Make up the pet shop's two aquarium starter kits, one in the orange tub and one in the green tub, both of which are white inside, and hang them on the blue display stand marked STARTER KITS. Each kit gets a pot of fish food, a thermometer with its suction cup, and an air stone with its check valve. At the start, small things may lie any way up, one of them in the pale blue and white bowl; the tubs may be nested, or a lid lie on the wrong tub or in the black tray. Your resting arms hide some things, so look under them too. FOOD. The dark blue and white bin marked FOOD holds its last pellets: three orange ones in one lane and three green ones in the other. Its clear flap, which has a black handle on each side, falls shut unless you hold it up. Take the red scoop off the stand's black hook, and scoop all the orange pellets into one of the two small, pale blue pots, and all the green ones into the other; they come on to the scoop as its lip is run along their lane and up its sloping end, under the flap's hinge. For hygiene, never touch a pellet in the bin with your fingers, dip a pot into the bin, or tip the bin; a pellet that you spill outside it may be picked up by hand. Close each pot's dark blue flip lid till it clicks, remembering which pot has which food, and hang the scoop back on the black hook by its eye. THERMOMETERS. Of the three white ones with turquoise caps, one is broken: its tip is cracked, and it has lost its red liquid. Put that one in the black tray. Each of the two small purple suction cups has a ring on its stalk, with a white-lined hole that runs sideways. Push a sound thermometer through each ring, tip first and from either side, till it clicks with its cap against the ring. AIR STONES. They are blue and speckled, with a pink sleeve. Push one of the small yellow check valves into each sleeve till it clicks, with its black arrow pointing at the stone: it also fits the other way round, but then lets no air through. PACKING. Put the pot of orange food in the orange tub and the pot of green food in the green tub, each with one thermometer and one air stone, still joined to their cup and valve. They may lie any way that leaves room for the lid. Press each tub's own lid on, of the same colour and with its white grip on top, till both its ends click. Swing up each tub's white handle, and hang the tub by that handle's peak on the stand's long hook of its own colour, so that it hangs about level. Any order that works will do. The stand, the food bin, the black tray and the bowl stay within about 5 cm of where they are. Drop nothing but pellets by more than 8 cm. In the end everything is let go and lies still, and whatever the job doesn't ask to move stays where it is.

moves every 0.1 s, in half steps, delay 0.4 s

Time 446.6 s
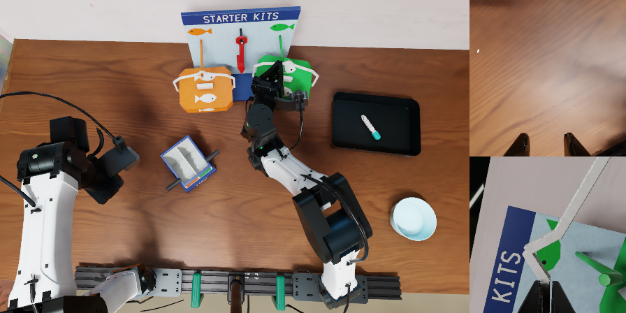C576 R530659351536493593522598498005 L425676278499600499574500433020

R491560513492498495497
R490556511495498496497
R492552510
R492558510495498496497
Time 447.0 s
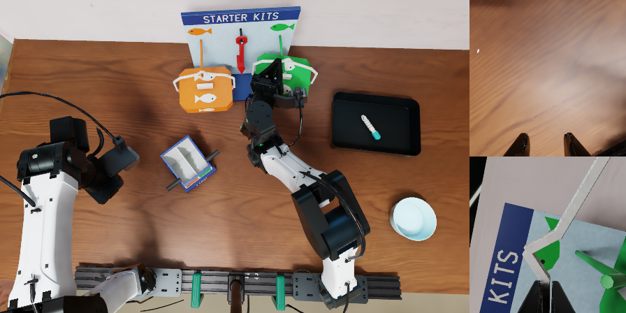C576 R530660352536494593522598498005 L425676278499600499574500433020

R492558510492498495497
R494558509492498495497
R494558509492498495497
R494556509492498495497
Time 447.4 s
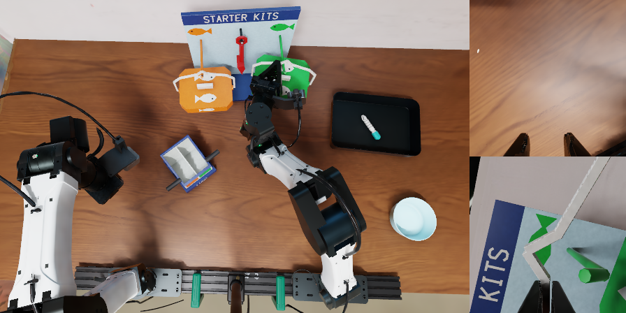C576 R529662353536493593522598499005 L425676278499600499574500433020

R494554509492498495497
R493548507495498496497
R494544506495498496497
R494546506492498495497
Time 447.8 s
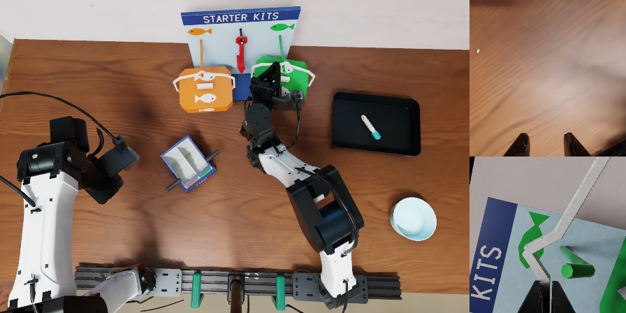C576 R529664353536494593522598498005 L425676278499600499574500433020

R494548506492498495497
R494540506493498497497
R496522505
R499504503
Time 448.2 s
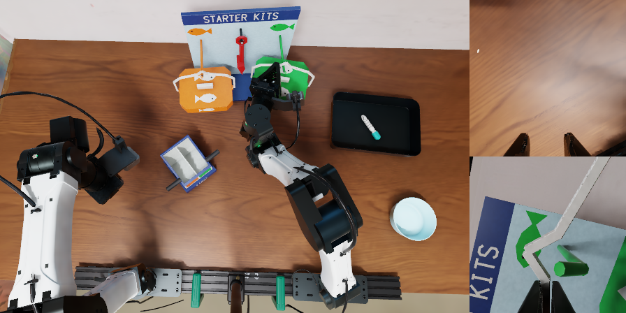C576 R529665353536493593522598499005 L425676278499600499574500433020

R498504501
R498504501
R498504501
R498504501
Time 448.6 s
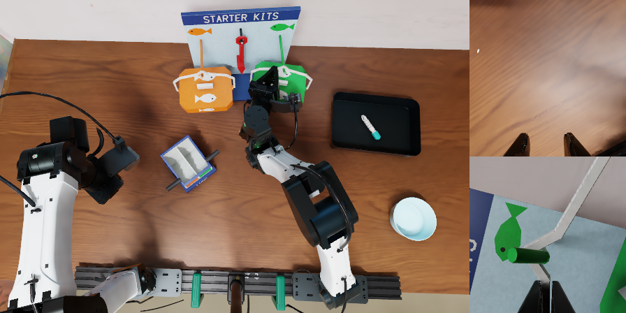C576 R529670354535495593523597496005 L425676278499600499574500433020

R498504501
hold
hold
hold
R498504501
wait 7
R500502500499500498514
R500500500499500498514
R500502500499500498510
R503504498
R502504489
R500504481
R494506468
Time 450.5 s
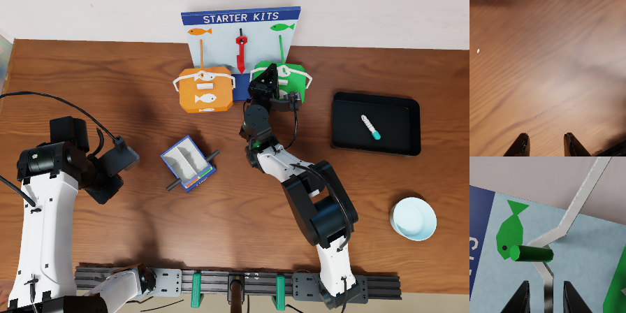C576 R528670354534495594523597497017 L425676278499600499574500433020

R494508454
R483506433
R478496417
R482490416
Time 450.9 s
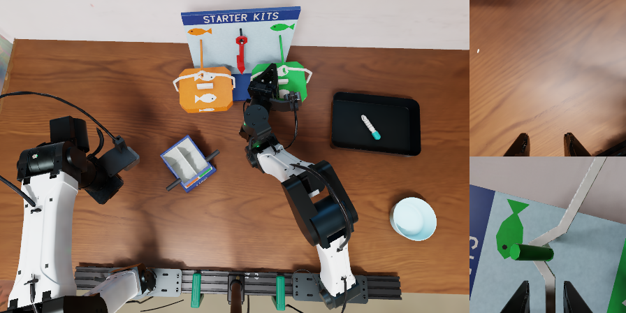C576 R528670354534495594523597497017 L425676278499600499574500433020

R489480424503506501500
R501470435503508501500
R506470439503508501500
R524466442498508501513
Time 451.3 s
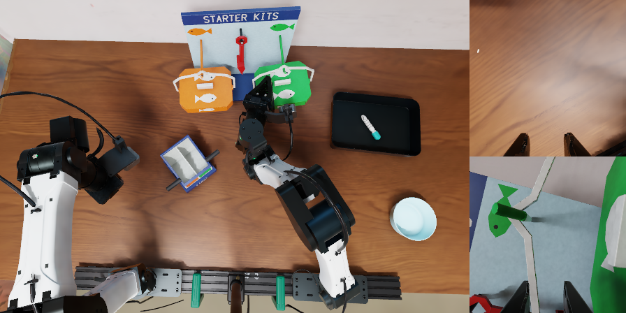C576 R524675346532497595524597495017 L425676278499600499574500433020

R543466444494508502513
R566460448491508504507
R584456453490508506500
R582460462493506507500
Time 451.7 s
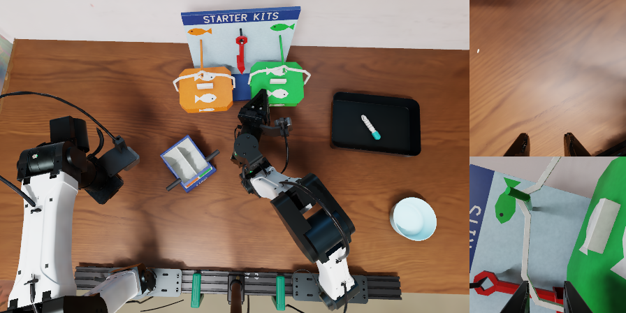C576 R522675339532497595525597495017 L425676278499600499574500433020

R584462465494504509500
R581470463488500508500
R585470462488500508500
R564466471495500510500
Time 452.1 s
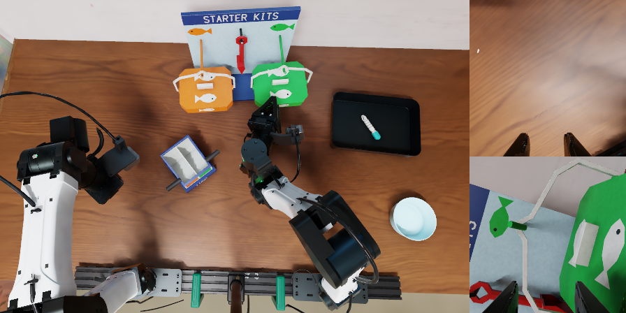C576 R528673331533505594528595485030 L425676278499600499574500433020

R563470469494500509500
R567480464489498505500
R581476460489500505500
R582470462490500506500
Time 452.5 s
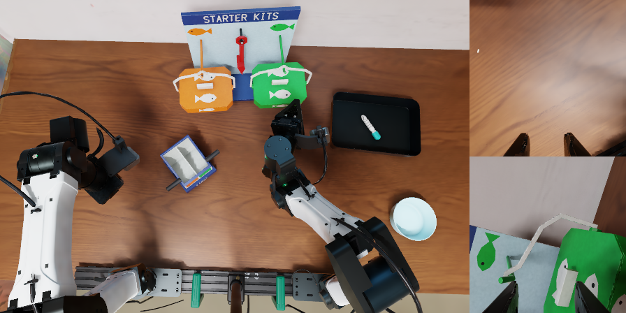C576 R542669327536514592527593475030 L425676278499600499574500433020

R572474464490498506500
R562480467492496505500
R548486471493496504500
R528494477495496503500
